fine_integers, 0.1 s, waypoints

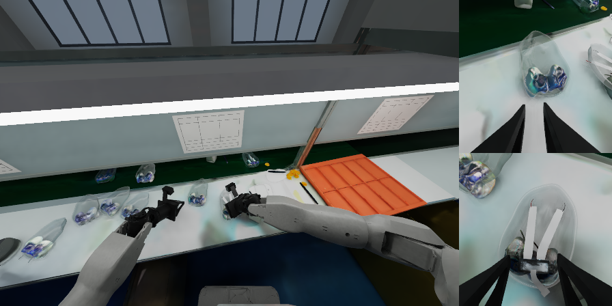R 464 46 60, 38 37 -85, 57 -82 -10, 60. L 464 301 82, 67 -38 -63, -36 -92 17, 22. Base. Camera 158 60 728, 71 0 -70, 0 -100 0
46366,4621,5991,-26840,-8069,-7093,5950,46388,30108,8208,25613,-3719,11461,2238,0,0,0

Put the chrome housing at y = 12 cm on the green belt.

46378,4622,6002,-26881,-8098,-7072,5896,46368,30083,8158,25569,-3703,11541,2324,0,-1,-2
